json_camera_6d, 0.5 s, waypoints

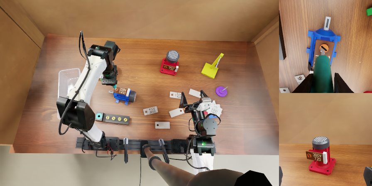R 262 2 753, -12 -94 33, 99 -9 10, 95. L -143 -55 805, 1 38 92, 3 -92 38, 22. Camera 930, -1 -36 -93
{"right": {"position": [0.262, 0.002, 0.753], "rotation": [0.063, -0.341, -0.938, 0.991, -0.089, 0.099], "gripper": 0.095}, "left": {"position": [-0.143, -0.055, 0.805], "rotation": [-0.999, -0.028, 0.023, 0.035, -0.923, 0.383], "gripper": 0.022}}

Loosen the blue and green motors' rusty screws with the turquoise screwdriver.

{"right": {"position": [0.262, 0.002, 0.753], "rotation": [0.064, -0.340, -0.938, 0.991, -0.089, 0.099], "gripper": 0.095}, "left": {"position": [-0.142, -0.063, 0.787], "rotation": [-0.975, -0.201, 0.094, 0.222, -0.905, 0.362], "gripper": 0.000}}
